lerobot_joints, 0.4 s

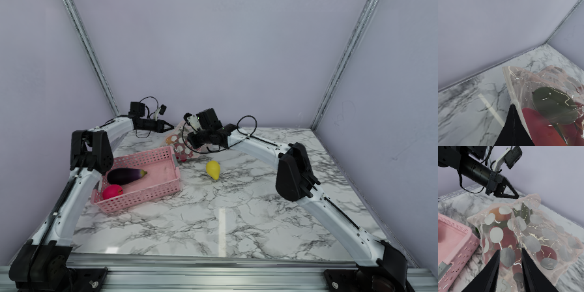R joints 46 159 151 -23 0 0, 505 120 112, 59 61 -53, 72 -70 0, 30. L joints -1 165 148 -25 51 8, 659 252 65, 46 -79 -41, -69 -61 39, 0. Camera -90 2 574, 76 -1 -65, 0 -100 2
{"right_j1.pos": 46.0, "right_j2.pos": 159.4, "right_j3.pos": 150.7, "right_j4.pos": -23.1, "right_j5.pos": -0.1, "right_j6.pos": 0.2, "right_grip.pos": 32, "left_j1.pos": -1.4, "left_j2.pos": 164.6, "left_j3.pos": 147.9, "left_j4.pos": -24.7, "left_j5.pos": 50.9, "left_j6.pos": 8.4, "left_grip.pos": 0}

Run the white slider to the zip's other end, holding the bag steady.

{"right_j1.pos": 45.9, "right_j2.pos": 161.3, "right_j3.pos": 152.1, "right_j4.pos": -24.9, "right_j5.pos": -0.2, "right_j6.pos": 0.2, "right_grip.pos": 32, "left_j1.pos": -2.0, "left_j2.pos": 164.5, "left_j3.pos": 146.4, "left_j4.pos": -22.1, "left_j5.pos": 49.0, "left_j6.pos": 6.9, "left_grip.pos": 0}
